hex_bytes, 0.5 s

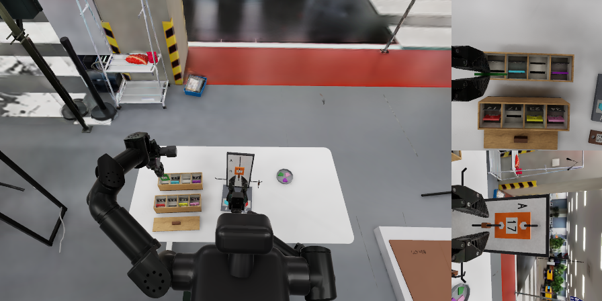R 64 1083 586, 8 17 98, 100 0 -8, 26. L -329 1151 644, 10 99 0, 7 -1 -100, 5. Camera 1324, 0 82 57, 100 0 0

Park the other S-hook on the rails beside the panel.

804803804800800800BAB7617BC877803814843FFF
